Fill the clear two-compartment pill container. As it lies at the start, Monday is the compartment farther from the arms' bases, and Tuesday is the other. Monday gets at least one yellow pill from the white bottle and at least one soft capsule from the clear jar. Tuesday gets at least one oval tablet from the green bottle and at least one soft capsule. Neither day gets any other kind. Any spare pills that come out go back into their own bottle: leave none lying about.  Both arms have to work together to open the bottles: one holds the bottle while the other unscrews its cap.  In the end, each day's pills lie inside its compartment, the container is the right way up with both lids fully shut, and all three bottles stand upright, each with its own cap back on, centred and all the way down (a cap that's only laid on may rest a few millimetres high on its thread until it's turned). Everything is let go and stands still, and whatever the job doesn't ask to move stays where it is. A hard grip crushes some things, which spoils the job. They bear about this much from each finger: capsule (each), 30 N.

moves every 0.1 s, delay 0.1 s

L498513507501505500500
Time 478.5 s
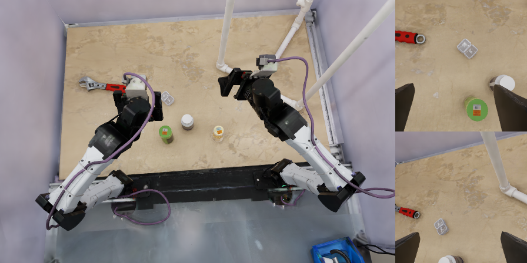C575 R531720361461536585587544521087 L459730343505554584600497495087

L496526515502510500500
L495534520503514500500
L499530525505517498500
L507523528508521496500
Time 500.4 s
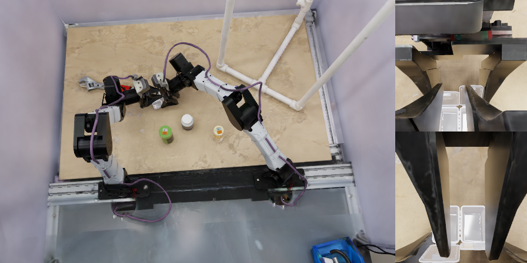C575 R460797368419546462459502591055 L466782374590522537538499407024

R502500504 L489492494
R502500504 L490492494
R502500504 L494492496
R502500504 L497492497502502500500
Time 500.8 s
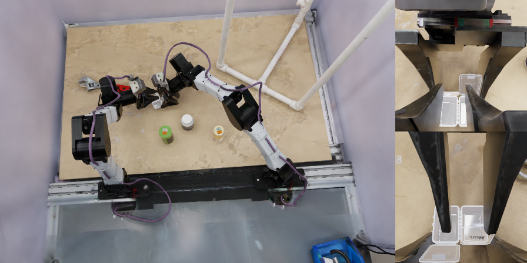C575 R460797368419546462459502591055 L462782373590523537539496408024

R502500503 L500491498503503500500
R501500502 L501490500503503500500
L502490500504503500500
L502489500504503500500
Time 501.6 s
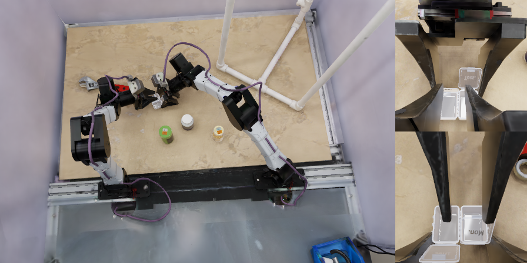C575 R460797368419546462459502591055 L461783372590524537539496408024

L502490501503502499500
L502490501504502499500
R500500502 L502491502504502499500
R500500503 L502491502504502499500
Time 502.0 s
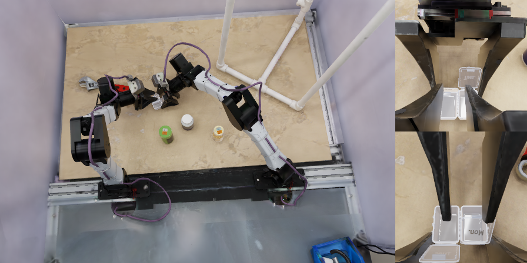C575 R460797367419545461458503591055 L461783372590525536539495408024

R500500503 L502492502504502499500
R500500503 L502492502504502499500
R499500503 L502493502504502499500
R499500503 L502494502503501499500
R500500503 L499498504
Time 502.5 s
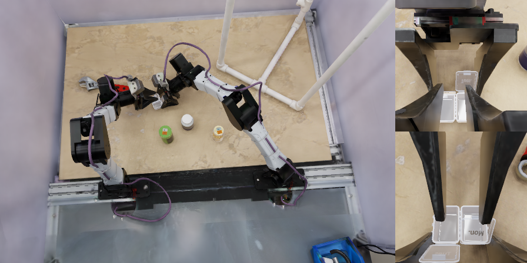C575 R460797368419545462458503591055 L462781371591523534536496407024

R500500502 L497501506501498501500
L496503505500497501500
L496503504500497501500
L496504504499497501500
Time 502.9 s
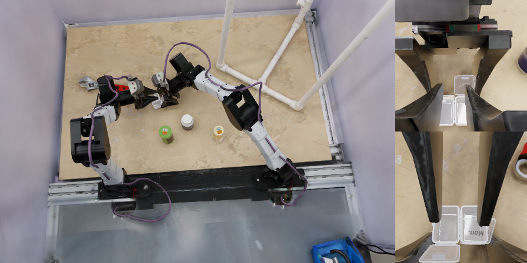C575 R460797368419545462459502591055 L462779371592521534535498406024

L497505502
L498506501498498502500
L498506501
L498506501
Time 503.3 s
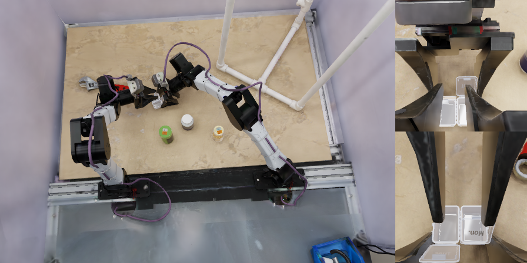C575 R460797368419545463459502591055 L462779372591521535536498407024

L499505500
L499504499
L500503499
L500502500
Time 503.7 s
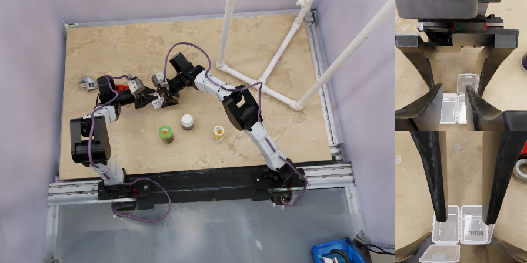C575 R460797368419545463459502591055 L462780372590523536538497407024

hold
hold
hold
L490502496
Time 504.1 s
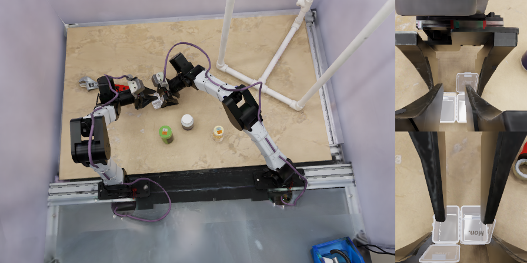C575 R460797368419545463459502591055 L462780372590523536537497407024

L482504493
L480504491
L486507492
L495510491500503497500
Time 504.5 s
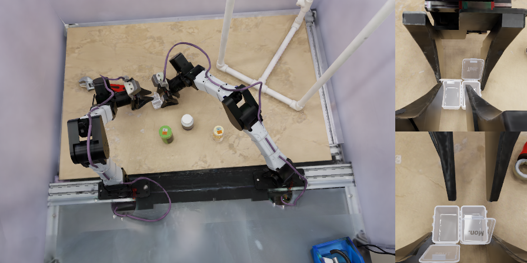C575 R460797368419545463459502591055 L456782372589525538540498408024

L500512492500504497500
L500511492500503496500
L502508494501503496500
L504506494501503496500
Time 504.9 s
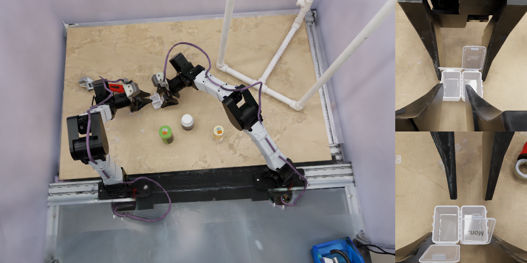C575 R460797368419545463459502591055 L455787371589526537539497408024

L506506494501503497500
L508506494501503497500
L509505493500503496500
L507504493500502496500
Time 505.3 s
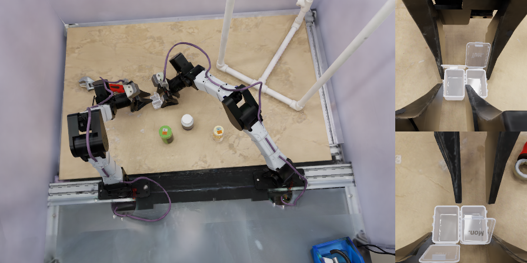C575 R460797368419545463459502591055 L455788372589525538539499408024

L507502492499502496500
L507500491499502496500
L507500491498502497500
L507501490497503497500
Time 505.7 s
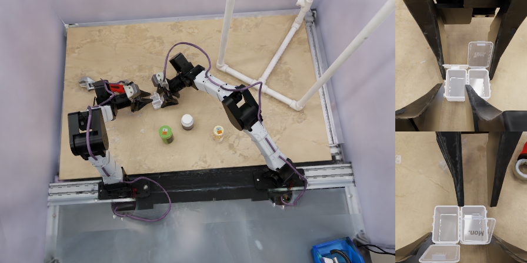C575 R460797368419545463459502591055 L455789372589524538539501408024

L506500492498502497500
L503499494498502497500
L502499496
L501498499
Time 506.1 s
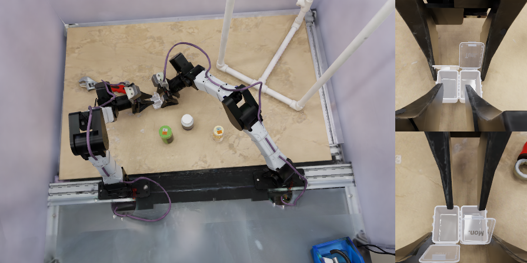C575 R460797368419545463459502591055 L457789370590523536538498407024

hold
hold
hold
hold
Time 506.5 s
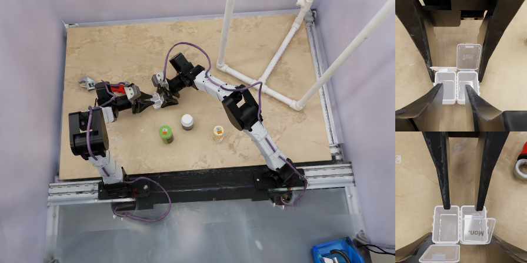C575 R460797368419545463459502591055 L457789370591522536537497407024

L504500503
L509499505
L513498508
L514499510
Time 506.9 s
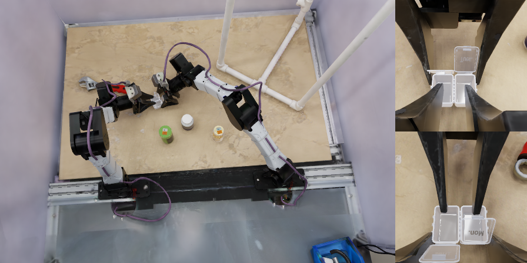C575 R460797368419545463459502591055 L460789370592522534535495407024

L508501510502497502500
L505502511502496503500
L504502511502496503500
L505503510501496503500
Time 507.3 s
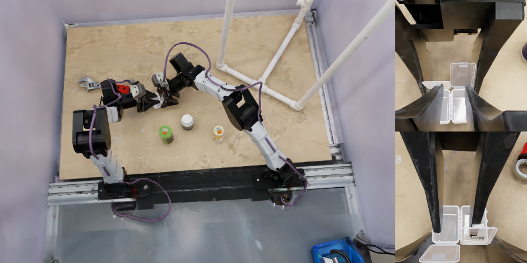C575 R460797368419545463459502591055 L463788371592521532534496406024

L506504510501496503500
L505503511502496503500
L505502512502495503500
L502502511502495503500
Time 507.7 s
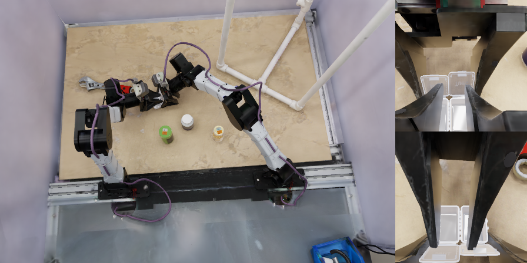C575 R460797368419545463459502591055 L466788371592521532534495406024

L500502510502496503500
L498502509503496502500
L497502509503496502500
L497502509503496503500
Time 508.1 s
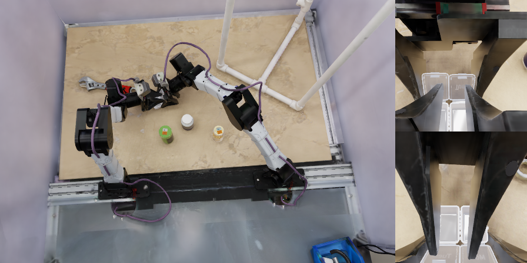C575 R460797368419545463459502591055 L467788372592521532534495406024

L497502508502496503500
L497502506502497502500
L498501505502498502500
L499501503
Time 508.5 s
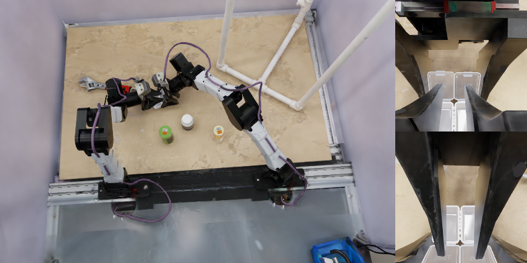C575 R460797368419545463459502591055 L466788374591522535537497407024

hold
hold
hold
hold
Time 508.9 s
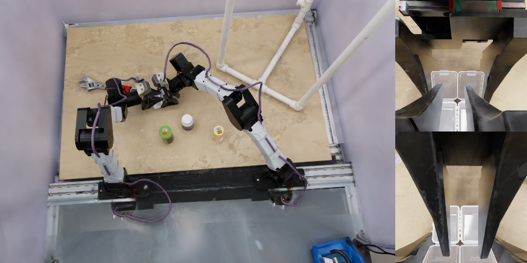C575 R460797368419545463459502591055 L466789374590523536538497407024

R500500500500500500528 L493497497
R500499500500500500528 L486495494
R500499500500500500522 L487495494
R499497501 L490493494
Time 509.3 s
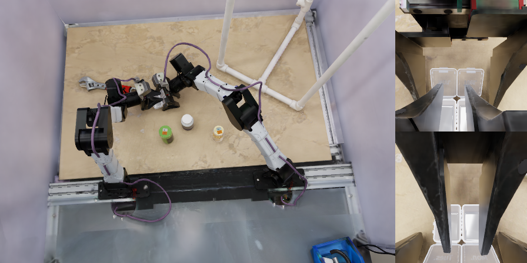C575 R460797368419545462459503591082 L464790373590525537539496408024

R505491504 L488480492
R511486506 L483469490503502498500
R515482508 L480454495506498500517
R518478509 L481446501509495502517
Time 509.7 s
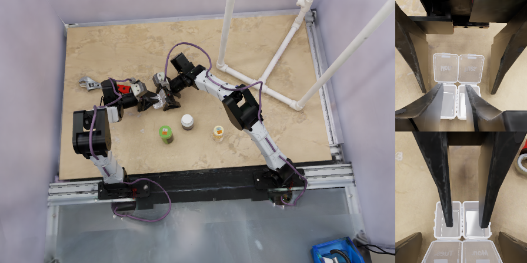C575 R462798369419545462459504591082 L461788372589525538540496408026

R517476508 L488449504509495503512
R518468509501503500500 L488452508509493504524
R519462510501506499500 L485455512508489505523
R517458510502507499500 L484457513507488505517
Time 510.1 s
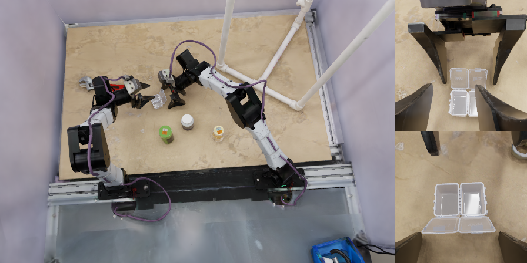C575 R467797371420546462461507592082 L458774374586524544544508410054

R514452512502511499500 L483453514508486506525
R510450513502514498500 L482451516508486506524
R507454511502515498500 L483454514508486505516
R504453511503518497500 L487467510505489503500
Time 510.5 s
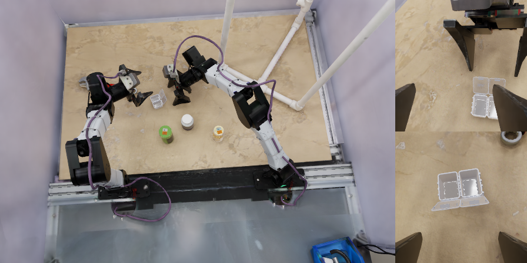C575 R473792373419550469471512595082 L454761378579524556552520417086

R504452509502521496500 L491481505501493501500
R502452503502524495500 L494491502499496500500
R499450498503526496500 L496492501499497500500
R495451490503526496500 L497491501
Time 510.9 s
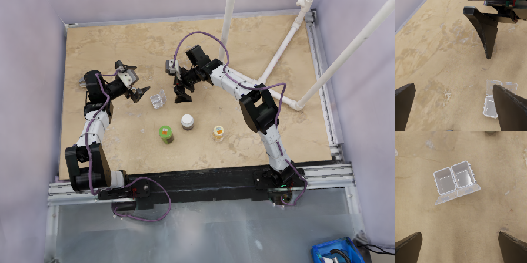C575 R478786373420558483492518598082 L452757379575525561556523421086

R491453484503526496500 L497490501
R490454483503527496500 L498490500
R492456483503528496500 L499491500
R494457484503529496500 L499494499
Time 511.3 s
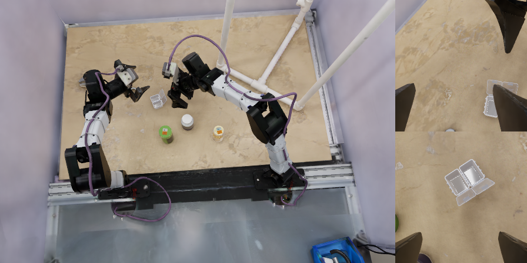C575 R478779366425566499516520597082 L451756380574525562558523421086

R496457485503529496500 L499498500
R498459483502529495500
R501462481501530494500
R503463479500530493500
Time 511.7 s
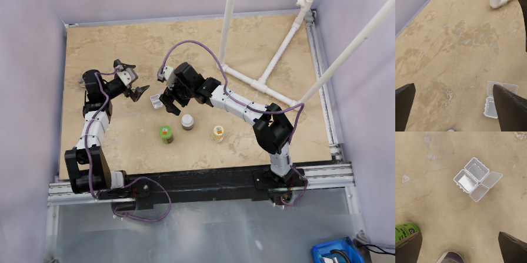C575 R476772359433572516540518590082 L451755379574525562558523422086

R503461479500530494500
R502457481501530495500
R502453481502531496500
R502456480502531496500
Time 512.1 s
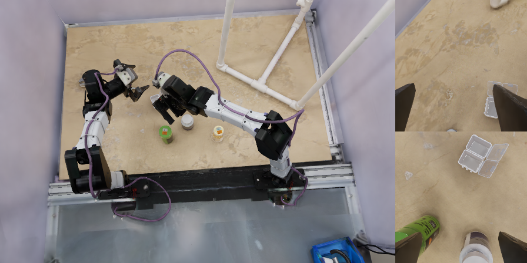C575 R477769349450582529565514575082 L451755379574525562558523422086

R501462479502531495500
R500474478501531494500
R500488477500531492500
R500501478499529490500
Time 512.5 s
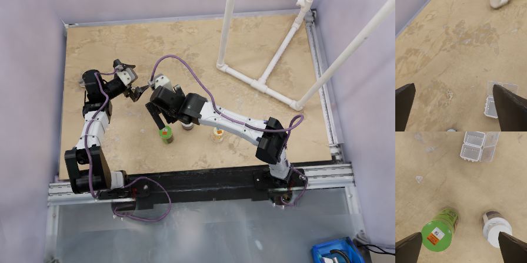C575 R475760342460583538580511559082 L451755379574525562558523422086

R502504480499527491500
R502500484500524493500
R504498490502519495500
R504496495503514497500
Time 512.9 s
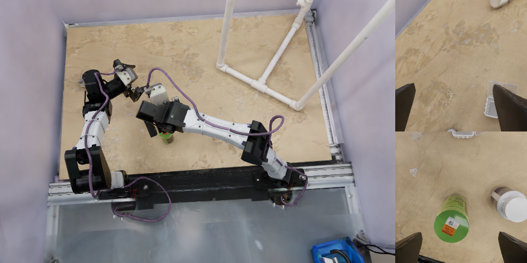C575 R473764334480589541593504538082 L451755379574525562558523422086

R504498497504510498500
R501497498504508499500
R497497498505507500500
R496497498505506500500
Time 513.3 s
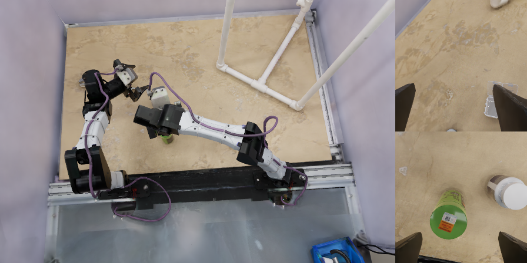C575 R475767333486590542595501530082 L451755379574525562558523422086

R496496498505505501500
R496493500505504501500
R496490502505503502500
R497489503505502502500
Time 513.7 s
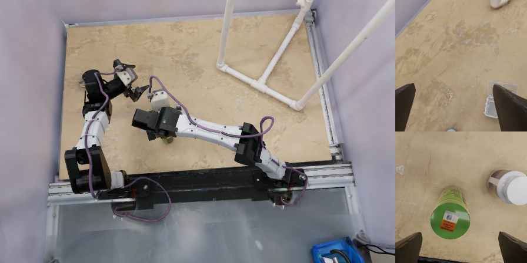C575 R474769331489590542596500527082 L451755379574525562558523422086

R497489503505501502500
R497489503505501502500
R497489503505500502500
R497490503505500502500
